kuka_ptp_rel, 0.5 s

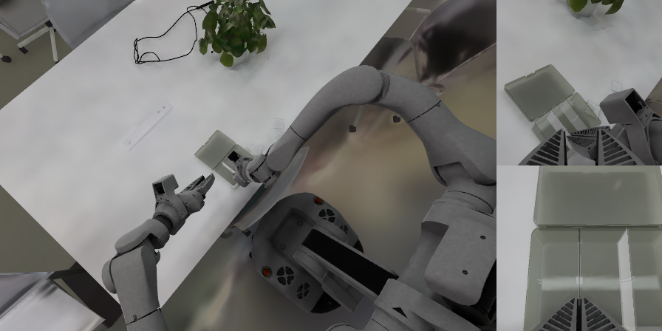R joints 49 -14 -130 -100 163 7 -51, 520 8 47, 34 0 -94, 0 -100 0, 1. L joints -39 68 89 -95 -93 57 -31, 542 124 267, 16 -71 -69, -62 -61 48, 31. Camera 308 199 1093, 18 -23 -96, -78 -63 0

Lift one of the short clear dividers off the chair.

R: PTP_REL {A1 1.63, A2 -0.92, A3 0.43, A4 -1.52, A5 0.56, A6 -0.46, A7 -0.64}
R: GRIP(13.4)
L: GRIP(30.2)
